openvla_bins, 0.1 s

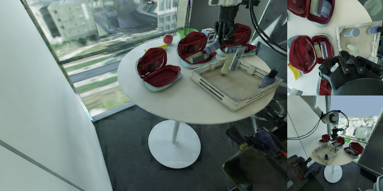R 409 -283 721, 15 75 64, 29 59 -76, 26. Camera 500, -8 -71 -70

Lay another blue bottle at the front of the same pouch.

128 130 134 126 124 133 0
